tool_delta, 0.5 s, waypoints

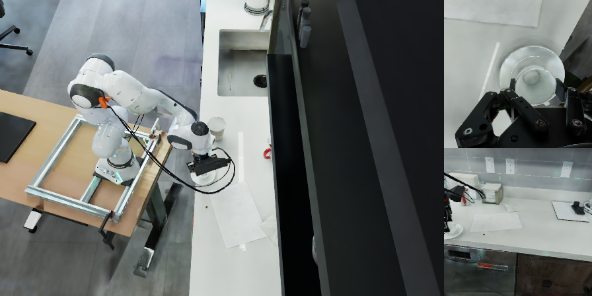R -88 1523 858, 0 100 0, -93 0 -36, 64. Camera 1570, 0 84 54, 100 0 0

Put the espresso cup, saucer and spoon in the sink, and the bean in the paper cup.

R499502437500501500460
